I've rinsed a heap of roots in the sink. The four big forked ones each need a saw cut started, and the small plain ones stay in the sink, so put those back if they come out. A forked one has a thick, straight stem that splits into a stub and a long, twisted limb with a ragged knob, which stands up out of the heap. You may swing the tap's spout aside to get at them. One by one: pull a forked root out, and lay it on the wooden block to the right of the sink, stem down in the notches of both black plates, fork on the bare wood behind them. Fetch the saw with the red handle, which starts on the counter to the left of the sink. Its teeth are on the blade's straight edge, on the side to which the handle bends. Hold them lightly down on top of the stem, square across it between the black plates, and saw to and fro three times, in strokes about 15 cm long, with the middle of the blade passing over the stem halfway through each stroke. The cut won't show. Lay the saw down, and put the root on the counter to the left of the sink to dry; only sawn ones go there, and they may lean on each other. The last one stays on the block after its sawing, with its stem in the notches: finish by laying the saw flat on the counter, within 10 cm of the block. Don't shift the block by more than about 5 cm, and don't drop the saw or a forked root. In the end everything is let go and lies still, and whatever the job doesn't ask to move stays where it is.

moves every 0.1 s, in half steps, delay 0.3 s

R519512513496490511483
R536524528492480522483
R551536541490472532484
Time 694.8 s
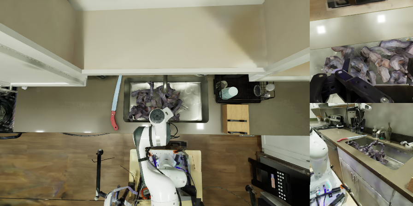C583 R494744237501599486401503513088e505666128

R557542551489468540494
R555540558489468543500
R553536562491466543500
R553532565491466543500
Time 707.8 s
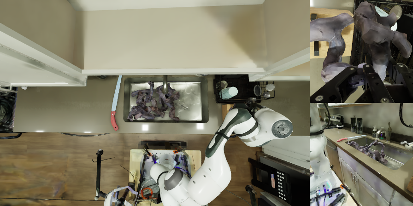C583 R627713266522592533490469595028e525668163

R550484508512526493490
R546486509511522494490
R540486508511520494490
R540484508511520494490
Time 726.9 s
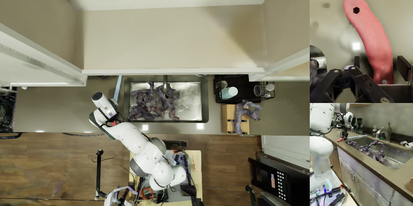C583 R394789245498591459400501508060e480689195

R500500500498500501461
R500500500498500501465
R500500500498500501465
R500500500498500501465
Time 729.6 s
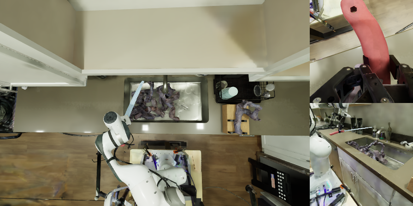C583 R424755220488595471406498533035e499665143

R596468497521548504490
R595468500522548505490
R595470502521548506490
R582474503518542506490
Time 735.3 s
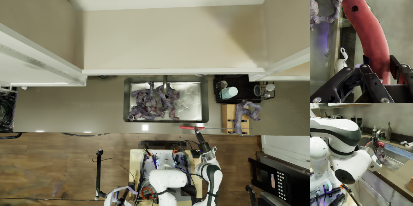C583 R557750230461502592492400499035e527713072

R507500499
R506498498
R505498496
R503496497
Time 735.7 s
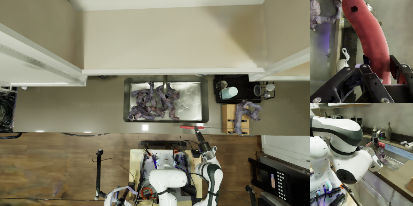C583 R557751231460503592492400500035e528712072

R503496497
R510508500
R517518505500500497490
R548520508
R571518511500498497490
R580514512
R583512507499496496490
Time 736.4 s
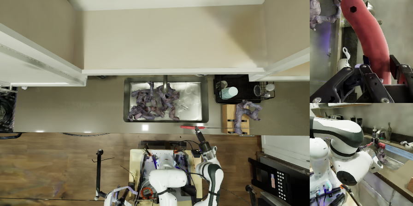C583 R559752231461503592494400500035e530712073

R582510503499494496490e555482535
R580510497497494497490e548482533
R583510494497494497490
R586512494496494495490
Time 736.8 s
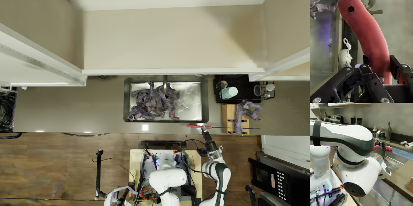C583 R572753232463501593496400500035e538711076

R584512496496494495490
R584510496497494497490
R583510494496494498490
R535508492496494498490
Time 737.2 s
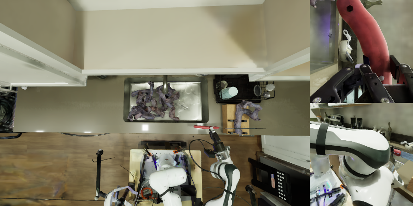C583 R586754230463501593496400499035e544710080

R492506491495494497490
R444508492493496498490
R410508491493496498490
R386506490493496498490
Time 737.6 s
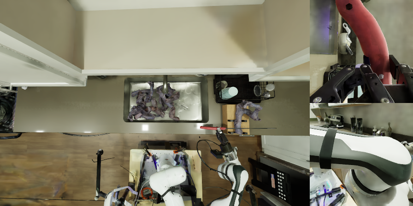C583 R597754229462500593496400498034e549711083

R367506495493496498490
R362506499496496498490
R363504503
R364500505
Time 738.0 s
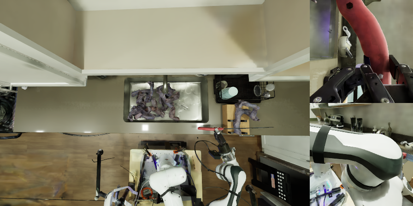C583 R590753228461500592496400498033e545710081

R363496506
R366494506
R375492509
R386490513
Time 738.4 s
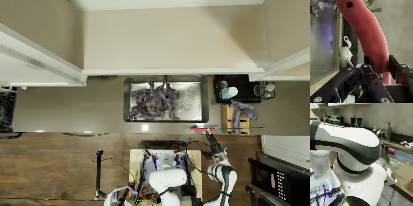C583 R576753228461501592497400500033e537708077

R434494518e481508490
R478498523e515504503
R522502521
R554506518
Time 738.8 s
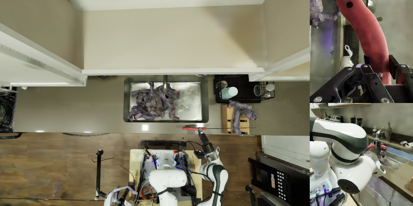C583 R563753229460503592497400501032e530708075

R574508517
R584510511
R585512506499496496490
R582512500498494494490
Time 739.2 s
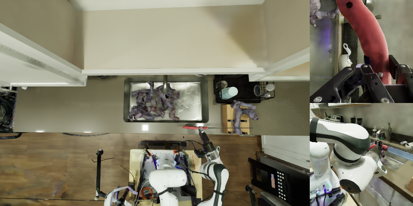C583 R567753230462501592497400500032e533708076

R583512497496494495490
R587512496496494495490
R587512496496496498490
R579510495496494498490
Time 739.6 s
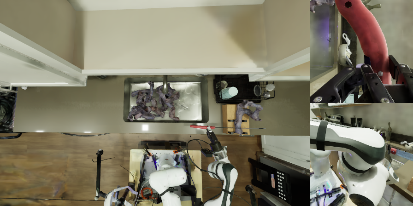C583 R581753231462500593497400499032e542708080

R570510494496494498490
R524510491496494498490
R481510490494496499490
R437510492493496498490
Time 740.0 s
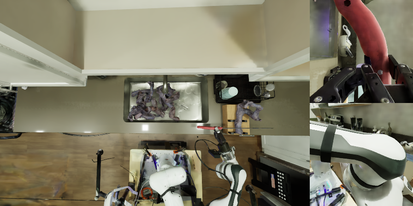C583 R594754230462500593496400498031e548708083

R407508491493496498490
R383508492493496498490
R367508495493496498490
R364506500494498499490
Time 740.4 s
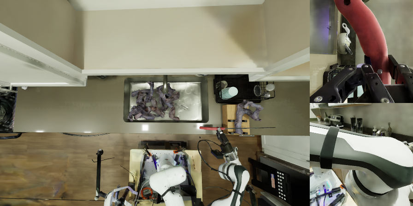C583 R596753229462499592496400497031e548708084

R366502504
R367498505
R367496505
R370494505
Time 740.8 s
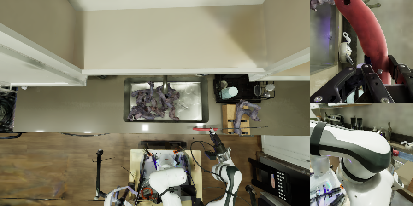C583 R583753228461500592498400499031e541707080

R380492508
R391492512502498493490
R437494518503500495490e482506491
R481498524503500495490e517502505
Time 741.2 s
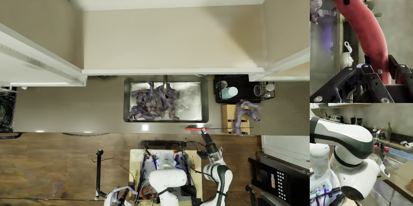C583 R568753228461502592498400501031e532705078

R525500521503500495490
R554506518502498493490
R570508516502496493490
R579508511502496493490
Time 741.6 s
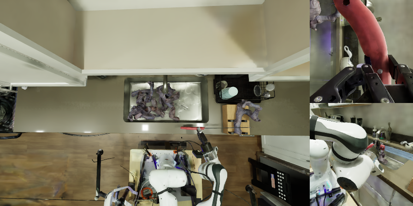C583 R562753229461502592499400501031e530705077

R582508505502494493490
R580508499501492492490
R580508497499492493490
R581506498498492494490
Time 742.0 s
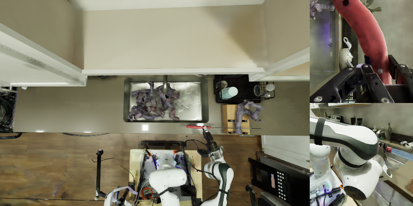C583 R574754231463500593500400500031e537705080

R578506498498492494490
R570506497497492497490
R563506495497492497490
R508506494496494498490
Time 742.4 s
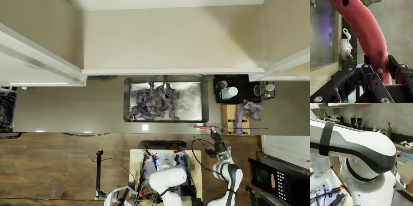C583 R588754230463500593498400499031e545705083

R457504491496494498490
R426504491496494498490
R397504491496494498490
R376504493496494498490
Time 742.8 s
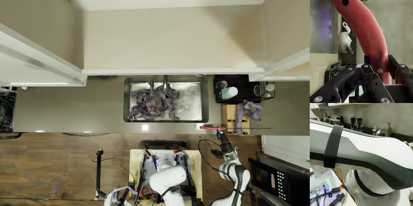C583 R598754229463499593497400498031e549706086

R367504498495496497490
R362502502495498497490
R362500505
R366498504
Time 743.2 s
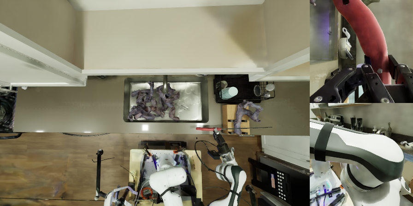C583 R589753228461499592498400498031e544705083

R369496504
R376494506501498494490
R387492507502498493490
R404490506503498495490
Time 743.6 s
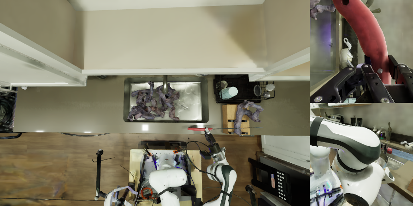C583 R574753228461501592499400501031e535703080

R434460510505500493490e449506482
R460428514505500493490e452502485
R476434512504500492490
R479456506502500493490
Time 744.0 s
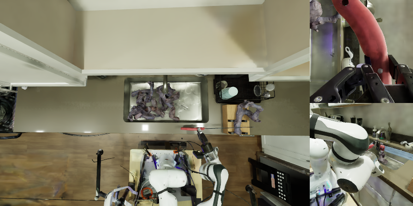C583 R561753228460502592500400502031e528702078

R483476501502500493490
R483484501
R482486500
R482486500
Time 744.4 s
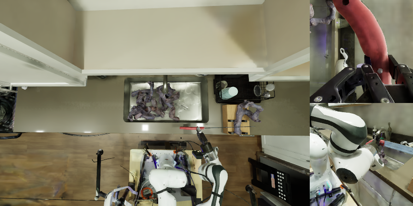C583 R559746230460502592499400501031e524701078

R483490501
R486494499
R489498499
R494500499
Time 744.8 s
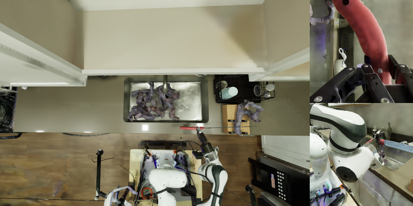C583 R559745230460502592498400501031e524701077

hold
hold
R502504499
R502504499
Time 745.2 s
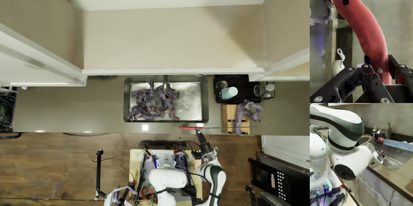C583 R557744230461501592497400500031e522702076

R509512498495502504490
R513520497495506507490
R516524495494508508490
R513526494496508508490
R511526494498506507490
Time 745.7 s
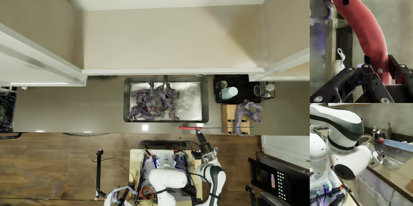C583 R557744230461501592498400500031e522703076

R507526496e503478516
R506526498e507476518
R504526499
R503522500
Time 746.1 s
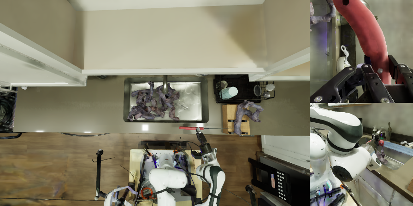C583 R559747230464502593500400503031e522703076

R503516500
R503512500
R501508502
R501508502
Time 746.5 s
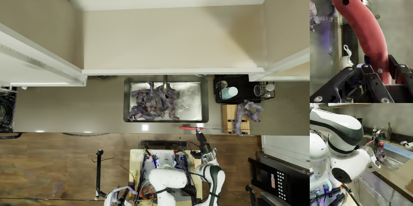C583 R559749229465503594502400504031e522702077

R501506502
R500506500
R498504501
hold
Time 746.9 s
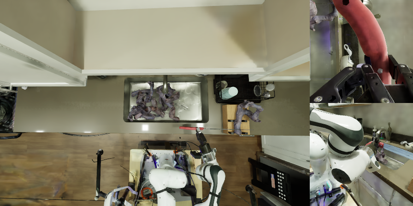C583 R560750229466503594502400504031e522701077

hold
R504496502
R506496501
R506496501
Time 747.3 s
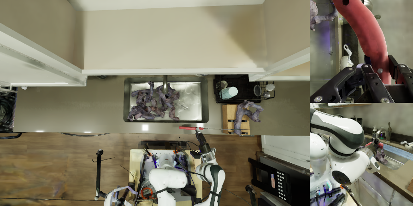C583 R559751229465502594502400503031e522700078

R503496500
hold
hold
hold
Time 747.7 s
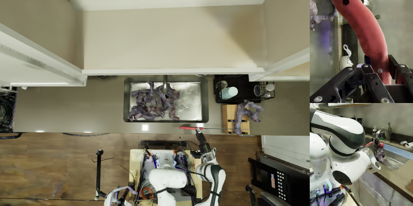C583 R559750229465502594501400503031e523700078

R508510504
R518520509500500500490
R547522510
R574518512
R583514510
R592514505
R594516498e556480540
